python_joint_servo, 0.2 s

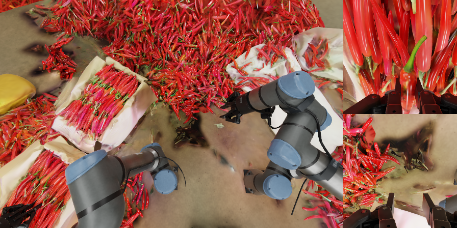R joints -36 -72 -103 -76 100 151, 322 27 387, 4 36 -93, -99 10 0, 40. L joints 31 -110 -72 -108 76 -34, -112 849 276, 37 -16 -92, 40 92 0, 19. Camera 98 248 1024, 31 2 -95, 4 -100 -1
right.servo_j([-0.622, -1.250, -1.806, -1.331, 1.749, 2.640])
right.gripper.move(0.040)
left.servo_j([0.539, -1.927, -1.250, -1.880, 1.335, -0.595])
left.gripper.move(0.019)

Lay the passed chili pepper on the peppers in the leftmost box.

left.servo_j([0.542, -1.927, -1.278, -1.853, 1.336, -0.592])
left.gripper.move(0.018)
